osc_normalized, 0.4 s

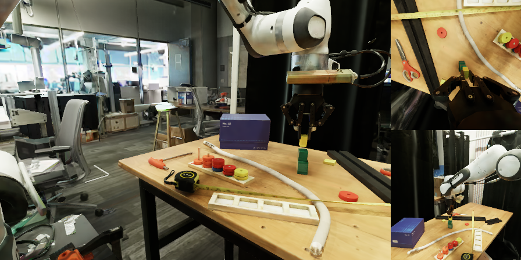R 711 -2 115, 0 -1 -100, -53 85 -1, 16. Camera 78 -301 271, 61 76 -21, 78 -63 -2

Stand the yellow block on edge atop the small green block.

[-0.001, -0.001, 0.001, 0.000, 0.000, 0.000, 1.00]
